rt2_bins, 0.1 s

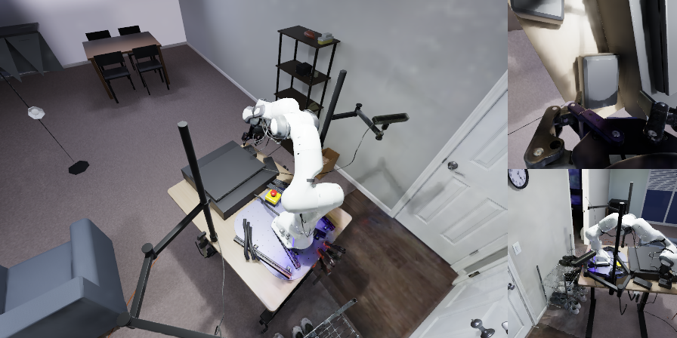R 257 665 91, -29 10 -95, -89 33 31, 87. Camera -542 -226 1141, 47 49 -73, 73 -68 0

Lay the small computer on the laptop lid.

0 128 129 125 128 128 129 1
